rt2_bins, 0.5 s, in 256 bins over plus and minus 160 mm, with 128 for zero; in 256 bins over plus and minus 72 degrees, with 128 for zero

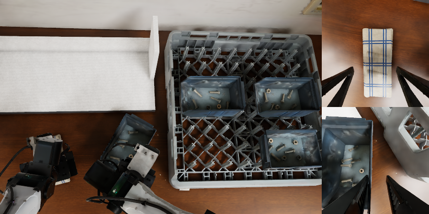R 276 -32 54, 49 -29 -82, -49 -87 2, 40. L 290 227 27, 35 12 -93, 26 -97 -3, 91. Camera 150 9 953, 32 -11 -94, -4 -99 10

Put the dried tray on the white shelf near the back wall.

0 119 129 165 128 129 125 141 125 117 159 127 126 123 3
